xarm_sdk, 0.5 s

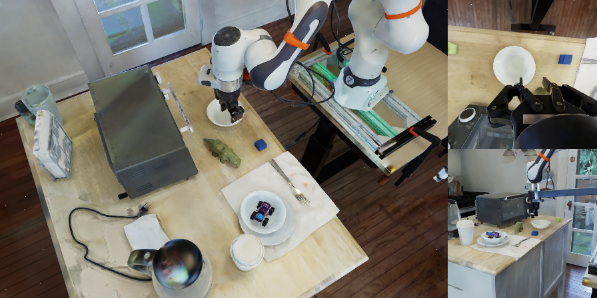R 490 -121 89, -5 -2 -100, -3 100 -2, 57. Camera 898 475 1015, -29 -45 -85, -84 54 1
arm.set_servo_cartesian([489.6, -120.6, 88.7, -179.0, -2.6, -178.4])
arm.set_gripper_position(547)

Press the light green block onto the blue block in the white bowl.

arm.set_servo_cartesian([469.0, -186.6, 88.6, -180.0, -0.2, -183.0])
arm.set_gripper_position(544)
